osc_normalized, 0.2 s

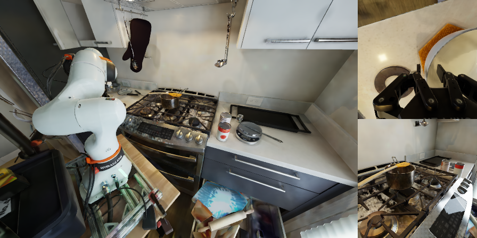R 234 764 57, 0 12 -99, -6 99 12, 41. Camera -13 -456 570, 58 56 -59, 68 -73 -2

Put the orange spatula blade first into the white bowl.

[0.015, -0.050, 0.216, -0.005, 0.002, -0.019, 0.09]
